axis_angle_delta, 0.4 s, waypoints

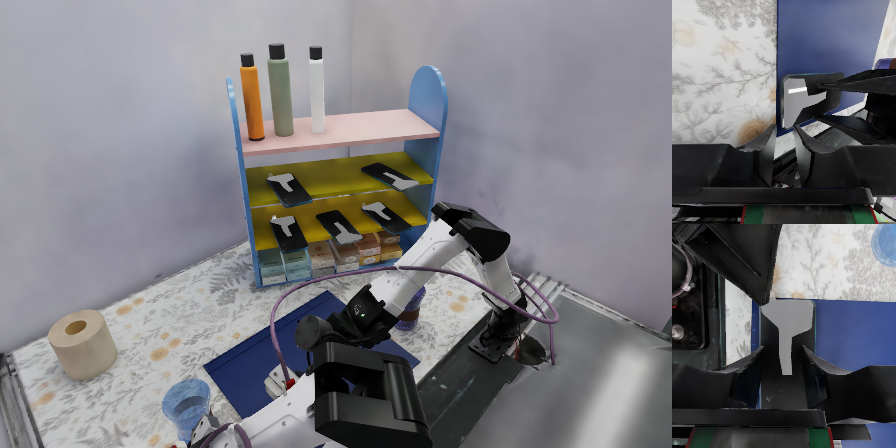R 143 207 31, 0 73 -68, 100 0 0, 44. L 123 282 27, 47 -58 -66, 1 -75 66, 21. Camera -201 457 750, 60 -59 -54, -70 -71 0

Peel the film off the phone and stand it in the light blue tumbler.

right position: -0.4 -1.5 -2.7; rotation: -0.97 0.25 -0.06 4.9; gripper: 4.4
left position: 0.4 -0.1 -0.1; rotation: -0.13 -0.86 0.49 1.6; gripper: 2.0
